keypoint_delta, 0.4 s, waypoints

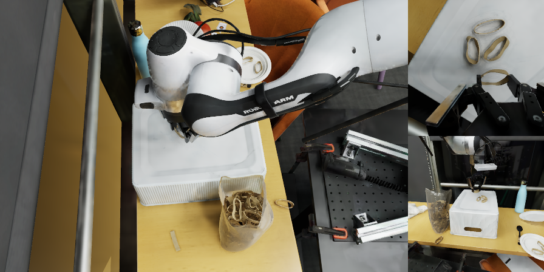R -67 778 395, 1 100 -1, 72 -1 -70, 50. Camera 985, -1 90 44, 100 1 0

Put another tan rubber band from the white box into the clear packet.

R556433422553500449484494499
